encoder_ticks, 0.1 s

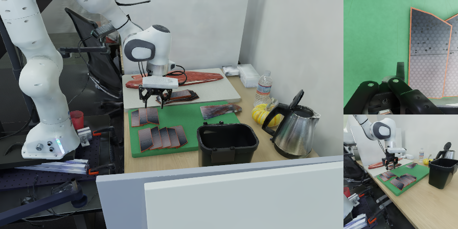R joints -3 -6 11 -151 6 140 -85, 390 56 81, -11 0 -99, -99 7 11, 66. Camera 285 -944 741, 15 81 -57, 98 -18 0
2016,1977,2169,326,2122,3639,1084,66

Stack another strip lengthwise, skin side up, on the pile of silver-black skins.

2017,1979,2170,324,2119,3643,1088,66
